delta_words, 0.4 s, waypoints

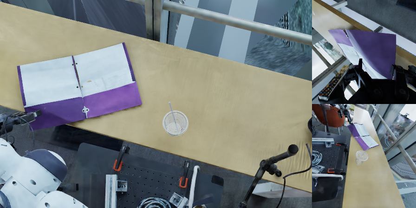R -480 1361 348, 65 60 47, -73 66 18, 61. Camera 1422, 0 96 27, 100 0 0

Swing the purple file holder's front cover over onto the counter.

R left 6 down 15 near 9 tipnear 1 tipright 1 open 1
